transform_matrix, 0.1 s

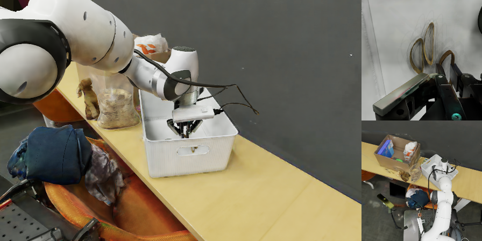R 784 -121 34, 9 -2 -100, -67 74 -7, 15. Camera 172 -446 549, 73 42 -54, 52 -85 5
matrix: -0.737 -0.670 0.086 0.784 -0.673 0.739 -0.016 -0.121 -0.053 -0.070 -0.996 0.034; gripper: 0.015

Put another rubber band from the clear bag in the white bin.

matrix: -0.738 -0.670 0.084 0.784 -0.673 0.740 -0.014 -0.119 -0.052 -0.067 -0.996 0.035; gripper: 0.000
